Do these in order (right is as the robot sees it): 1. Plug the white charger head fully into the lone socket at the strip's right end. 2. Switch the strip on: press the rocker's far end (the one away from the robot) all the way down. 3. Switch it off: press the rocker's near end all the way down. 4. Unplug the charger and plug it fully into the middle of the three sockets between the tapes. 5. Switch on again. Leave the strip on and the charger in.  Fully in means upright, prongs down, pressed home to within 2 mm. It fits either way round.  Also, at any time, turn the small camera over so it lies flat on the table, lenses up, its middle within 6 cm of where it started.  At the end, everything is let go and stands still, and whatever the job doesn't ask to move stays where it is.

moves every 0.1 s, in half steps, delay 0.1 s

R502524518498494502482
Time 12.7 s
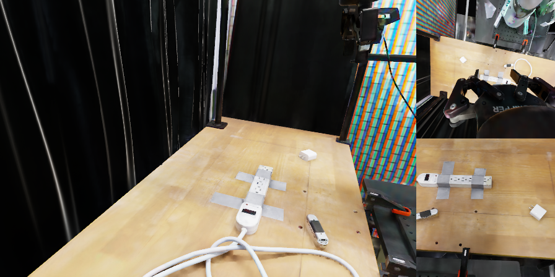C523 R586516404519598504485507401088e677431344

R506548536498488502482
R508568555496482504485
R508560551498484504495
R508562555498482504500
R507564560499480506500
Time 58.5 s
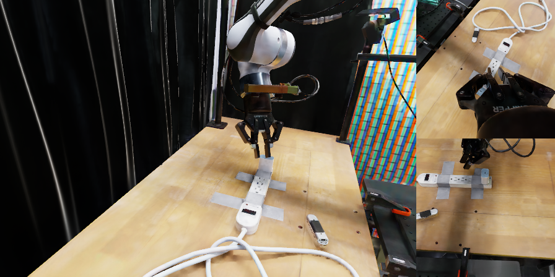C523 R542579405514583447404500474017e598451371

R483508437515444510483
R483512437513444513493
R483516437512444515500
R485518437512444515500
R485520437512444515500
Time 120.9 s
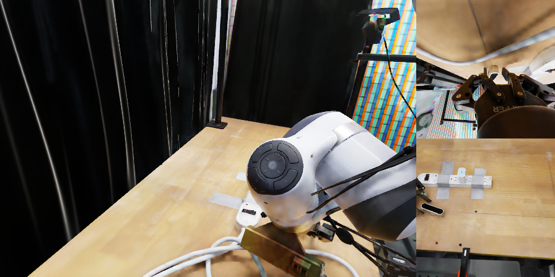C523 R561602366541574553420500560048e600454322

R502498502
hold
hold
hold
hold
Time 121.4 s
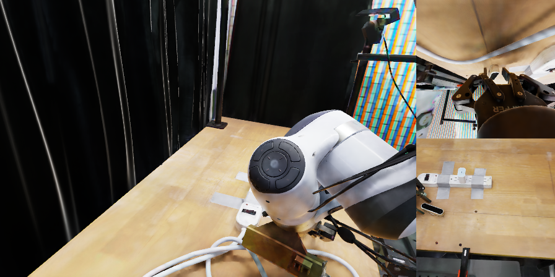C523 R561602366541574553420500560048e600453323

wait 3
R496474496
R493450491
R489424487
R486406483
R484390482489494509540
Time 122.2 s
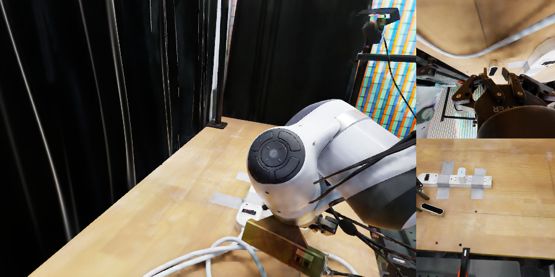C523 R560594365541574554420501560048e605448326

R484380480480488516540e610408566
R489372477470482519537e633400596
R499366474464480520527
R509404475469484513518
R516444478479490508508
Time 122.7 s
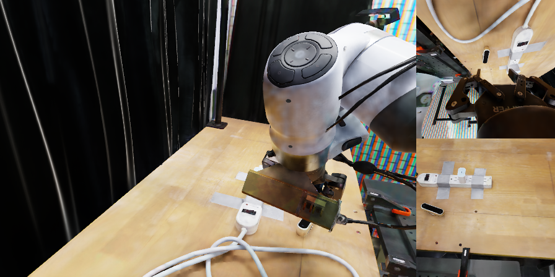C523 R555572363528584547416498554088e620435337

R518478484488492501500
R513500489494494499500
R505508493
R499508494
R496506496
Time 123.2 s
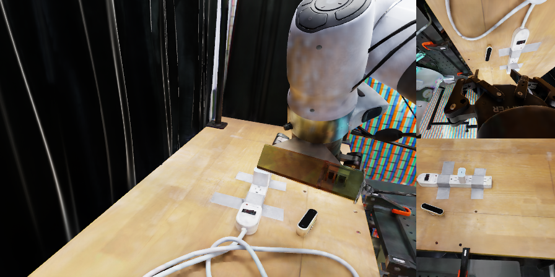C523 R558569361526586543415500552088e628431345

R494506499
R494506499
R494506501
R494506499
R494506497
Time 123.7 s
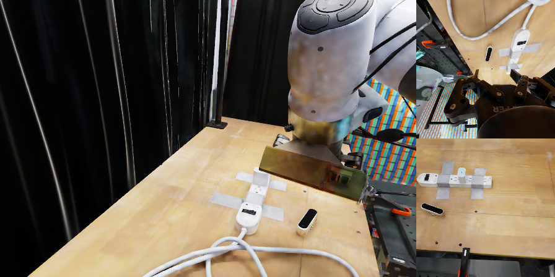C523 R558569361526586543414501551088e628431344

R496504496
R496502496
R498500496
R498498498
hold
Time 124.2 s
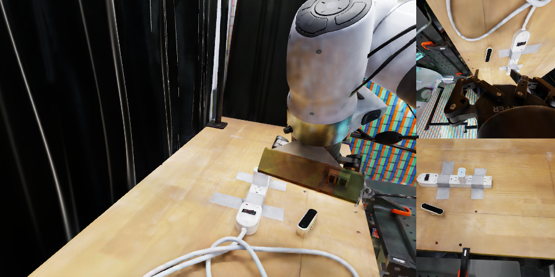C523 R557570361526587543414500551088e627431344

hold
hold
hold
hold
hold
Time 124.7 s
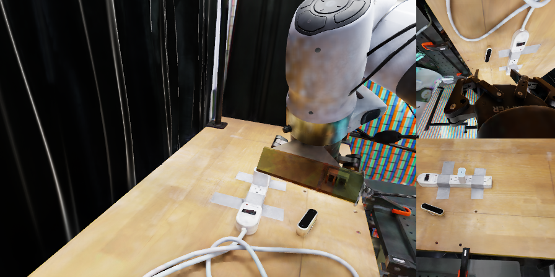C523 R557570361526587543414500551088e627431344

hold
hold
hold
hold
hold
